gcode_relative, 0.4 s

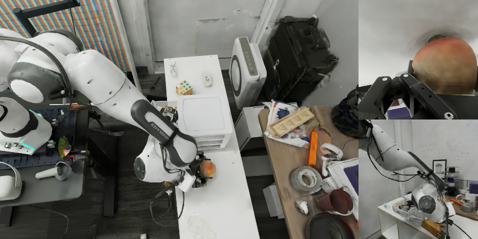R 729 -185 328, 72 13 -68, 0 98 18, 70. Camera 593 -421 1263, 3 45 -89, 100 -6 0

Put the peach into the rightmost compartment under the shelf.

G91 G1 X-79.6 Y-34.9 Z15.6 A-0.4 B3.1 C-4.6 S30.5
